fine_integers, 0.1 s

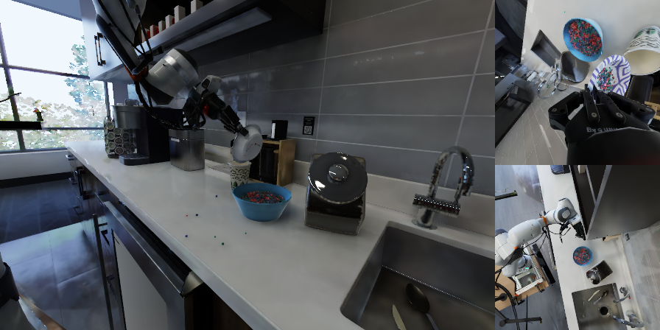R 581 -118 384, 10 -81 -57, 73 45 -51, 12. Camera -8 -443 433, 86 45 -23, 47 -88 3
58082,-11768,38442,9257,22606,-11082,1220

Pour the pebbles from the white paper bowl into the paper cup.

58229,-11106,38234,9100,22523,-11773,49
